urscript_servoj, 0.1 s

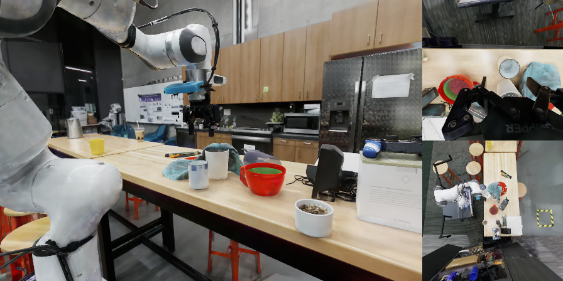R joints 21 -33 -27 -130 -14 100 10, 396 -93 195, 0 1 -100, 17 99 1, 88. Camera -186 -469 288, 85 50 -16, 50 -87 -4
servoj([0.3710, -0.5806, -0.4749, -2.2639, -0.2510, 1.7534, 0.1687])
rq_move(0)

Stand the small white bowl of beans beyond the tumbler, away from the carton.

servoj([0.3135, -0.6050, -0.5623, -2.1942, -0.3087, 1.6816, 0.0170])
